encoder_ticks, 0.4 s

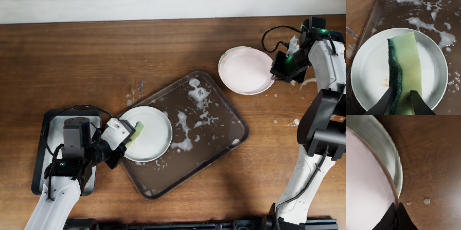R joints -14 132 113 -66 -13 10, 469 -326 64, 14 21 -97, -36 -90 -24, 3. L joints -3 64 28 -16 32 36, 262 145 98, 48 -55 -68, -75 -66 1, 17. Camera 32 21 894, 35 -1 -93, -3 -100 0
1884,3552,3333,1299,1895,2166,3,2014,2775,2362,1861,2412,2455,17

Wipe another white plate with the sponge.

1877,3557,3337,1348,1831,2196,0,2014,2775,2361,1861,2412,2455,0
